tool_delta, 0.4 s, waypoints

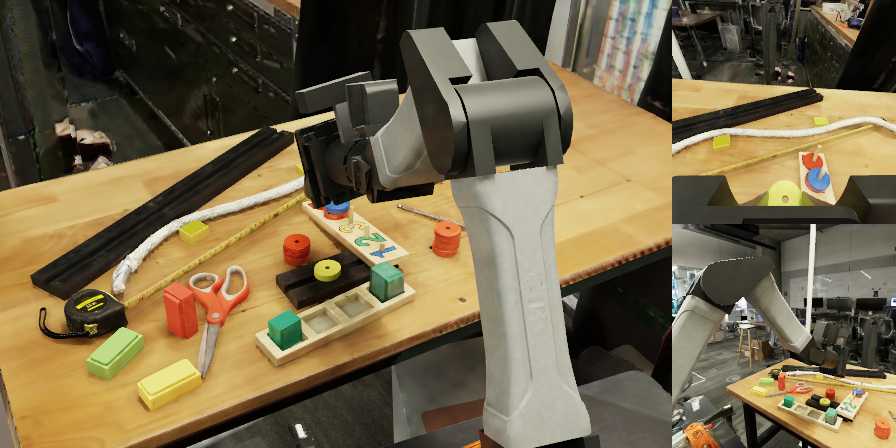R -21 556 894, -47 39 79, 85 -4 52, 33. Camera 669, 0 57 83, 100 0 0

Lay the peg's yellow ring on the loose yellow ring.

R417474469502487504495
